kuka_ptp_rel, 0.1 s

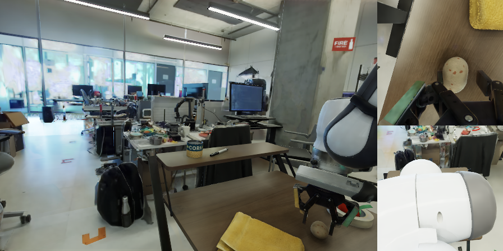R joints 9 39 -6 -126 11 166 58, 530 22 31, 1 0 -100, 91 42 1, 56. Camera 277 547 371, 89 -42 -17, -42 -91 5

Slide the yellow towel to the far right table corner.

PTP_REL {A1 1.69, A2 -1.08, A3 -0.70, A4 0.16, A5 -0.13, A6 -1.37, A7 1.21}
GRIP(62.2)
